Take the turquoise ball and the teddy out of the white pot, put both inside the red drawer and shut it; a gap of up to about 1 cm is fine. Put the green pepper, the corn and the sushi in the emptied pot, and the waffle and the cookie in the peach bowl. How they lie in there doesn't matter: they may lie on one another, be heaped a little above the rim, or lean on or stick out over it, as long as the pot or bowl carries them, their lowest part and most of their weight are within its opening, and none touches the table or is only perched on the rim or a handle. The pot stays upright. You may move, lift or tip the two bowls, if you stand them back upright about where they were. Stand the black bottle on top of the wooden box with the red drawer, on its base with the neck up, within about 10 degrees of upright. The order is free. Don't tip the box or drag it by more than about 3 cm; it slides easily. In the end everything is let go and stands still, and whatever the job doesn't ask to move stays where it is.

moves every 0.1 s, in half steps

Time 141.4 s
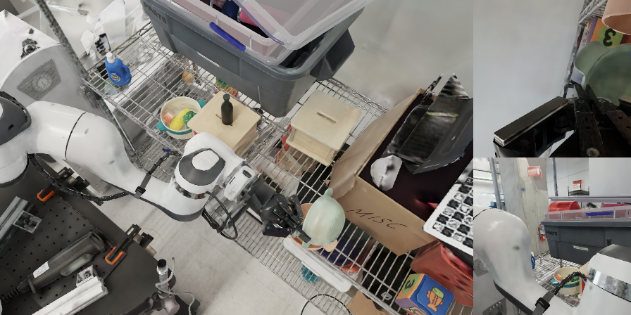C563 R540693293575512435561525575005e384638326

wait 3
R489488509507500509496
R477478519513500515496
R459474539528502532496
R440476554543502549496e501290518
R420490563556502564496e512242499
R405506570565502574496
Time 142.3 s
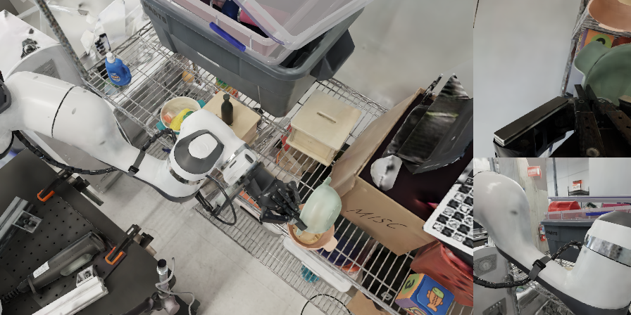C563 R536688299570532436559524577005e386619326

R413520580575500581496
R422524593581498583496
R424524595583498584496
R420522591583500586496
R418528591581500583496
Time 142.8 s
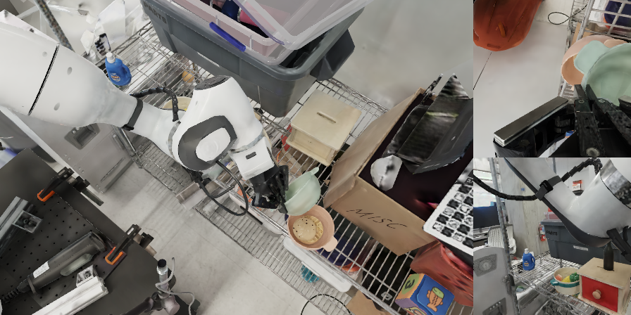C563 R526692311539583461552515584005e400583310

R418536593577498581496
R418548591575498577496
R416562591571498577496
R416574591569498575496
R420582593569498573496
